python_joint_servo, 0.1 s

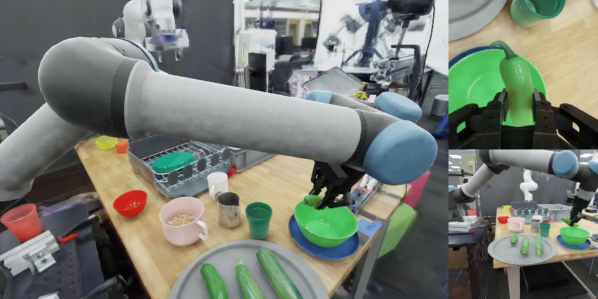R joints -219 -31 45 -87 -73 161, 733 -322 123, -2 40 -92, 38 85 36, 25. Camera 255 -545 506, 56 71 -42, 77 -64 -6
arm.servo_j([-3.819, -0.547, 0.787, -1.527, -1.269, 2.813])
arm.gripper.move(0.025)

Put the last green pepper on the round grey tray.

arm.servo_j([-3.862, -0.691, 1.013, -1.604, -1.288, 2.634])
